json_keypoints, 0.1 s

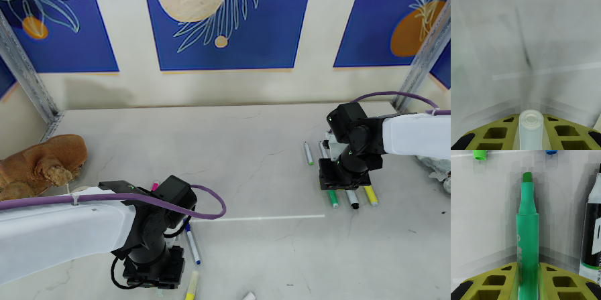R 415 -242 16, 24 -2 -97, -6 -100 0, 14. L 209 153 13, -6 -2 -100, -12 -99 3, 13. Camera 40 38 560, 68 -3 -73, -4 -100 0
{"right": {"points": [385.4, -239.5, 132.1, 415.5, -224.6, 15.7, 413.5, -258.5, 15.7]}, "left": {"points": [216.0, 154.9, 132.3, 207.0, 136.2, 13.0, 210.9, 169.1, 12.1]}}

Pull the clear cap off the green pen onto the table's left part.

{"right": {"points": [385.3, -239.6, 132.0, 414.8, -231.6, 15.5, 413.7, -251.6, 15.6]}, "left": {"points": [218.3, 155.6, 132.6, 215.3, 146.5, 12.5, 217.7, 166.3, 12.6]}}
